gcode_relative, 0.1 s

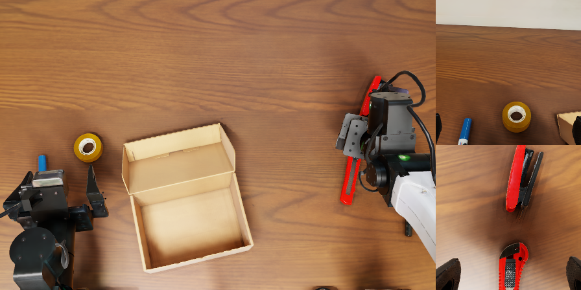R 339 -275 97, 57 -20 -80, -24 -97 7, 75. L 232 275 157, 95 12 -28, 11 -99 -6, 93. Camera 24 36 908, 33 -3 -94, 0 -100 3

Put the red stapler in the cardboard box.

T1 G91 G1 X14.4 Y-5.8 Z-7.1 A2.1 B3.8 C-2.8 S67.6
